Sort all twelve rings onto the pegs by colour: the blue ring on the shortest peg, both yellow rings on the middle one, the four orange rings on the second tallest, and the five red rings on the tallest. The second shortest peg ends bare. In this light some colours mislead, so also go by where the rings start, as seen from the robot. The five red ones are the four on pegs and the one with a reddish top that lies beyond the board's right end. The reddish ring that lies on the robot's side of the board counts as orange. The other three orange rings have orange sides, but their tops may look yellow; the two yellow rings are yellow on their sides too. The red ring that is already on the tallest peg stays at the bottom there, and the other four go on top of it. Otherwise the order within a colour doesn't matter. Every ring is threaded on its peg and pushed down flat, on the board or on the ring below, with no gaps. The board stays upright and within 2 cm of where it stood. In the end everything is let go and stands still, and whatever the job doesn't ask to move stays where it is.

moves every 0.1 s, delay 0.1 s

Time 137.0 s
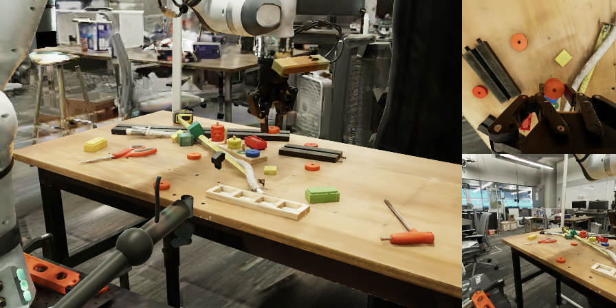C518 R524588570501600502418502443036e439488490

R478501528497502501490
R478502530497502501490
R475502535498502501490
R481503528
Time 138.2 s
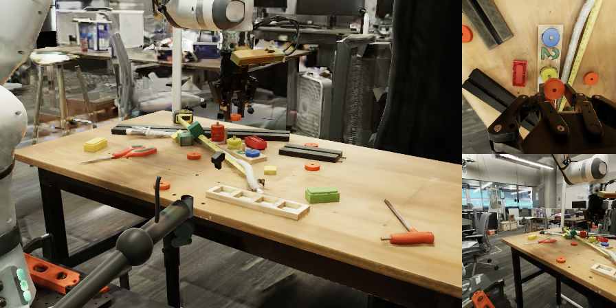C518 R501587599501600502418502443036e435492501

R489509520497502501490
R492508517497502501490
R494511513498502500490
R496513509
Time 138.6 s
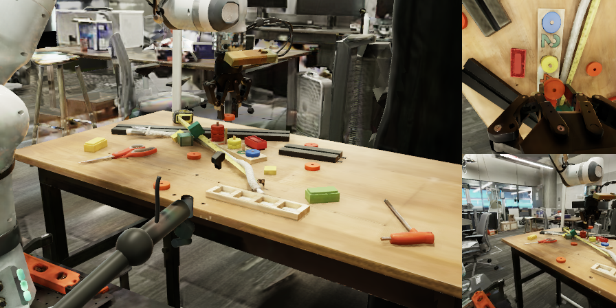C518 R498589603500600502418501443036e435494503

R497514507
R498513507
R498511508
R499512508
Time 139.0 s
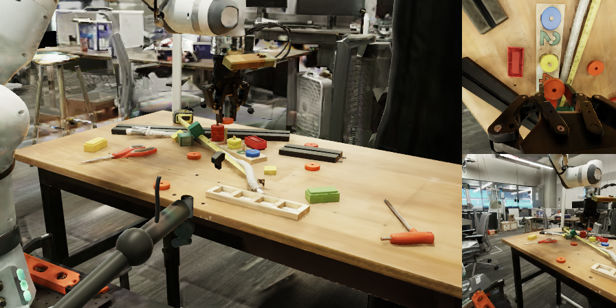C518 R497591604499600500418500443036e435495505

R500512508
R500511507
R500509507
R500507506
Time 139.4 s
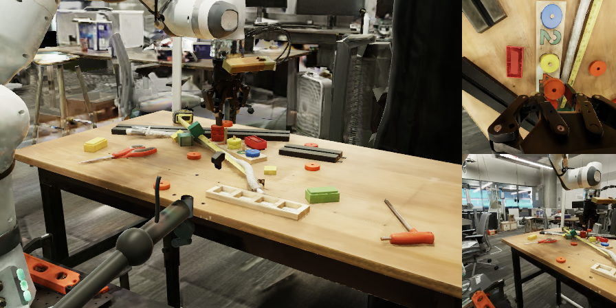C518 R497593604499600500418500443036e436496505

R500505506
R500505506
R500505506
R500504506
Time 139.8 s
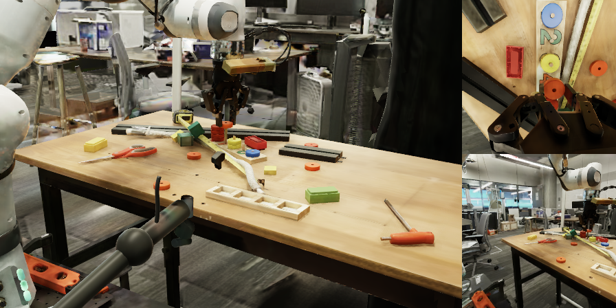C518 R497594604500600500418500443036e436496506

R501503504
R502502502
R503500500
R502499499
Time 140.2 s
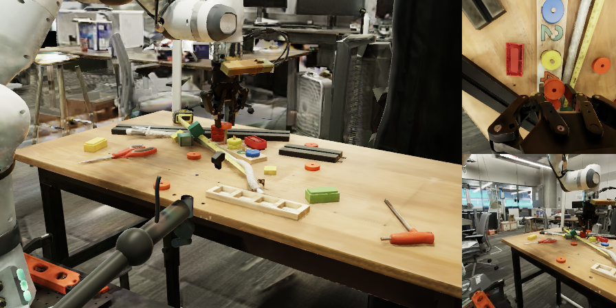C518 R497595606500600500417500444036e436497507

R501499499
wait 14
R499502499
R499504499
R499505499
R499505499
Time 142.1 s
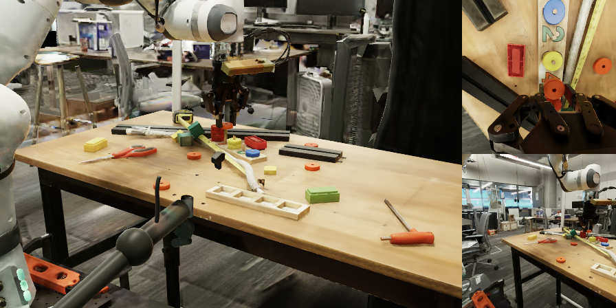C518 R497595606501600500417500444036e436498507

R500504500
R500504500
R500504500
R500504500
R500503501
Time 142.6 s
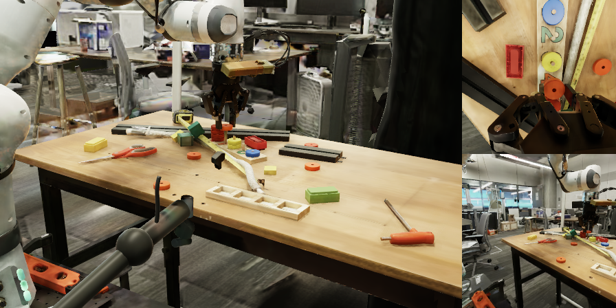C518 R497596605500600499417500444036e436498507

R501503501
R501502502
R501503502
R501504501
R500505501
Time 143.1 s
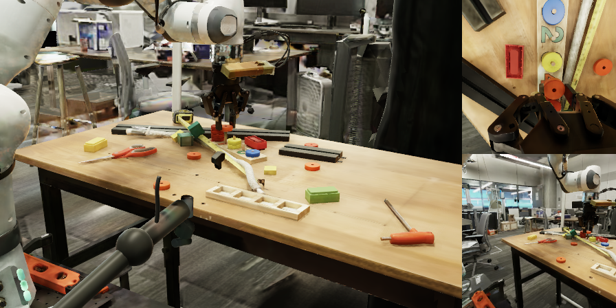C518 R497597605500600500417500444036e436498507

R499507499
R499509498
R499511498
R500513499
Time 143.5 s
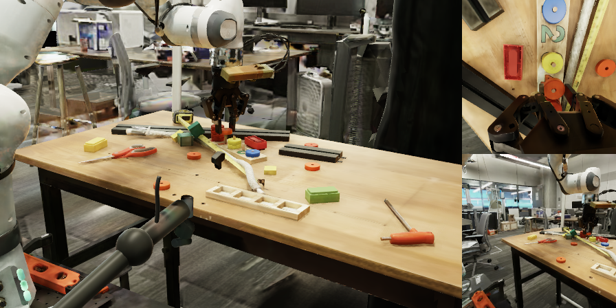C518 R497599605500600500417500444036e436498507

R500513499
R500512500
R501509500
R501507500
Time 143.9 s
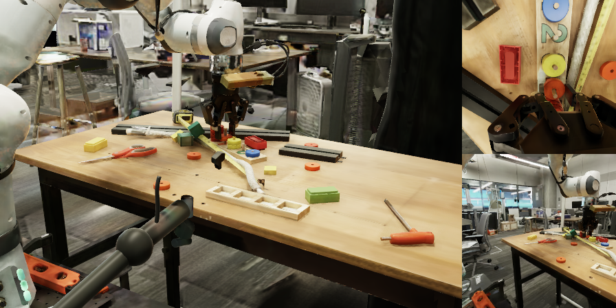C518 R496603605500600500417500444036e437499508

R501507500
R501507500
R501506500
R501505500
